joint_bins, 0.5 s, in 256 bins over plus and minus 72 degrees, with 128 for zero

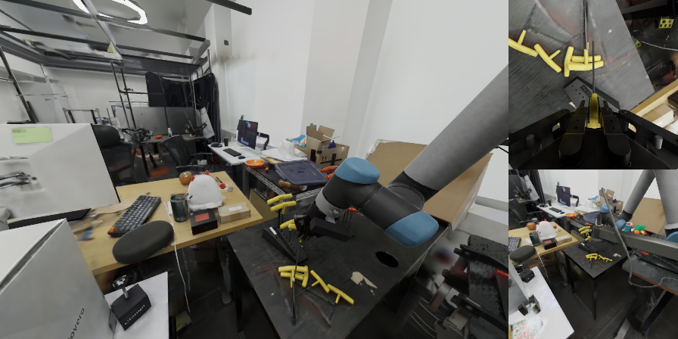R joints -180 -59 129 -182 -91 230, 542 127 176, 38 -2 -93, 71 64 27, 10. Camera 332 527 568, 71 -61 -36, -65 -76 1

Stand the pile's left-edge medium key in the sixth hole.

125 151 129 70 122 82 0
